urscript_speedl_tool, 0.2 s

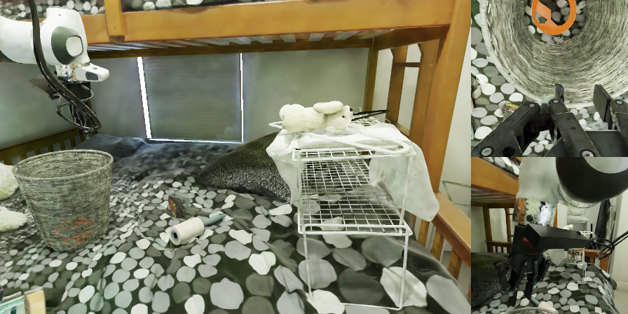R -474 187 876, -11 98 16, -73 -19 65, 37. Camera 560, -1 30 95, 100 4 0

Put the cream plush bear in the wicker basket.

speedl(in_tool([-0.055, -0.086, -0.037, 0.03, -0.05, 0.20]), a=5)
rq_move(149)
